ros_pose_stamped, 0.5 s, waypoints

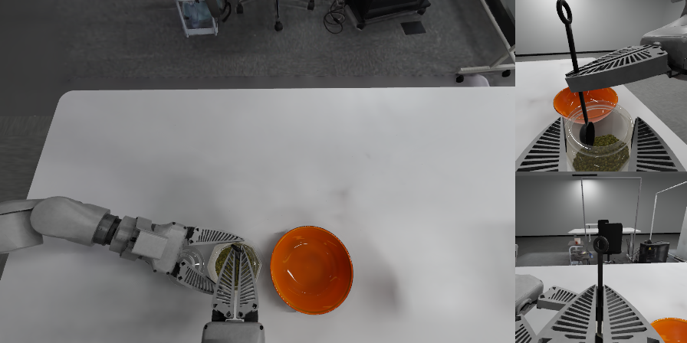R 373 16 200, 61 75 -26, 77 -64 -3, 7. L 345 11 133, 54 -76 -37, -82 -58 0, 104. Camera 396 -17 705, 21 27 -94, 78 -63 0
right_pose: {position: {x: 0.3734, y: 0.0159, z: 0.2003}, orientation: {x: -0.723, y: -0.327, z: -0.545, w: 0.270}}
right_gripper: {position: 0.0066}
left_pose: {position: {x: 0.3447, y: 0.0114, z: 0.1325}, orientation: {x: 0.735, y: -0.382, z: 0.499, w: 0.256}}
left_gripper: {position: 0.1040}

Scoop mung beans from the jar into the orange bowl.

right_pose: {position: {x: 0.3686, y: 0.0160, z: 0.1692}, orientation: {x: -0.714, y: -0.327, z: -0.557, w: 0.271}}
right_gripper: {position: 0.0011}
left_pose: {position: {x: 0.3447, y: 0.0117, z: 0.1325}, orientation: {x: 0.734, y: -0.381, z: 0.500, w: 0.256}}
left_gripper: {position: 0.0996}
